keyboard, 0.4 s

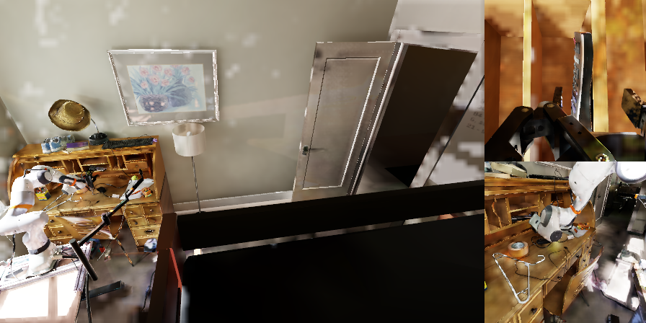R -1463 1297 1856, 28 2 96, -2 100 -2, 60. Camera 1466, 0 53 85, 100 0 0

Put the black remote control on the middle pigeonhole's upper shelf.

> d4 r1 s11 i1 q1
